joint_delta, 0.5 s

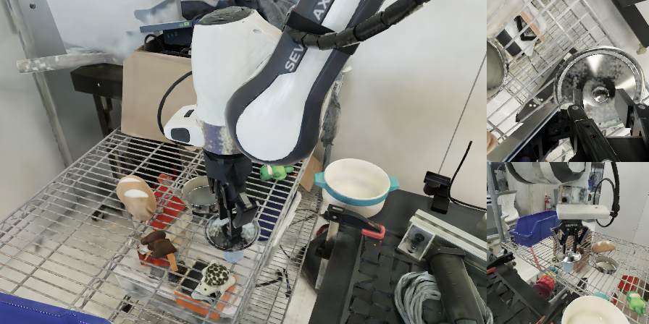R joints -9 23 8 -135 -9 158 -48, 508 5 92, 0 0 -100, -82 57 0, 38. Camera 286 401 564, 36 -71 -61, -89 -45 0

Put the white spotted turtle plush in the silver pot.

R628517494592364331628524
